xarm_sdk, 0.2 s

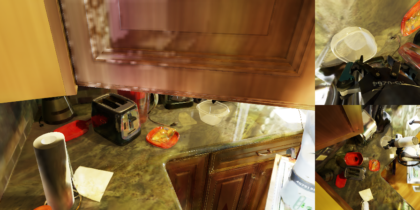R 504 -227 132, 46 -9 -88, 64 73 25, 89. Camera 175 780 678, 47 -74 -48, -84 -54 0
arm.set_servo_cartesian([503.7, -226.6, 132.3, 163.9, 23.1, 132.3])
arm.set_gripper_position(850)

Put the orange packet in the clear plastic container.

arm.set_servo_cartesian([513.0, -196.4, 128.4, 166.1, 17.4, 124.1])
arm.set_gripper_position(846)
